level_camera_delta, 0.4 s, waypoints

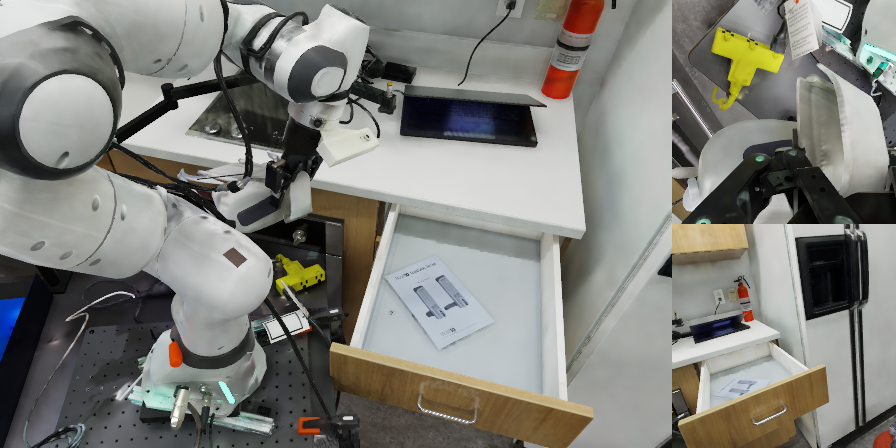R -97 616 667, -34 93 -16, -56 -34 -76, 43. Camera 875, 0 72 70, 100 0 0

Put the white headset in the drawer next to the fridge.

R633509453504564510460
